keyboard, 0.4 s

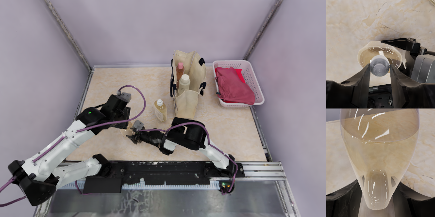R -217 805 313, -92 3 39, 39 1 92, 47. L -217 673 316, 7 84 55, 97 7 -23, 30. Camera 854, -3 86 50, 100 3 0

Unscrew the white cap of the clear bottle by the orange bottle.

R> r1 w2 e1 x42 L> d4 r5 s3 i2 q18 j1 x30
